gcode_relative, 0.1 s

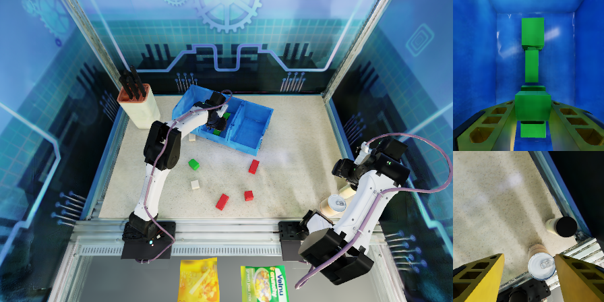R 161 -427 197, 35 -19 -92, -49 -87 0, 61. L 499 43 48, 41 -16 -90, -38 -92 -1, 31. Camera -113 2 847, 50 0 -87, 0 -100 0

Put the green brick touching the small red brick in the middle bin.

T1 G91 G1 X0.0 Y0.0 Z0.0 A0.0 B0.0 C0.0 S60.3
T2 G91 G1 X-0.2 Y0.5 Z0.4 A0.0 B0.0 C0.0 S0.0
